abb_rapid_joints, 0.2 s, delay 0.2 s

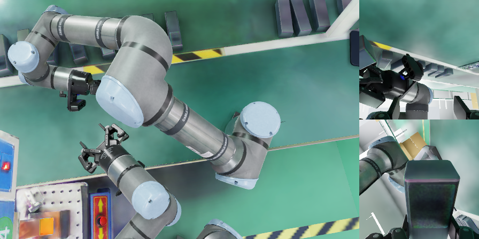R joints 92 -41 66 -31 -105 -58, 425 -176 166, -95 -29 -11, 25 -50 -83, 50. L joints -104 -85 -151 26 87 181, 417 2 234, 83 -27 -49, 30 95 -1, 70. Camera 107 63 1045, 12 -25 -96, -90 -44 0
T_ROB_R: MoveAbsJ [92.3,-41.3,66.1,-31.0,-104.6,-58.5], vmax, fine, tool0;
T_ROB_R: g_MoveTo 49.7;
T_ROB_L: MoveAbsJ [-104.0,-85.0,-150.6,26.3,86.6,180.7], vmax, fine, tool0;
T_ROB_L: g_MoveTo 69.7;

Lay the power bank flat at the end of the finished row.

T_ROB_R: MoveAbsJ [86.6,-70.1,107.1,-82.3,-130.1,-93.0], vmax, fine, tool0;
T_ROB_R: g_MoveTo 9.0;
T_ROB_L: MoveAbsJ [-99.6,-80.4,-137.5,-13.3,79.8,135.6], vmax, fine, tool0;
T_ROB_L: g_MoveTo 70.2;
